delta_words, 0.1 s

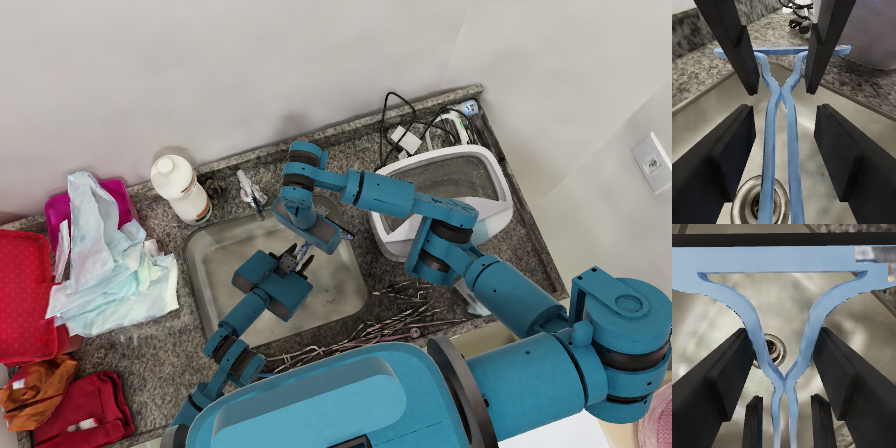R -52 1174 342, 5 100 5, 82 -2 -56, 40. L -78 1173 299, 47 55 69, 83 1 -56, 38. Camera 1241, 0 95 30, 100 0 0

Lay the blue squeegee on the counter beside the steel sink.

R close 40 L right 3 down 5 away 5 tipaway 0 close 38
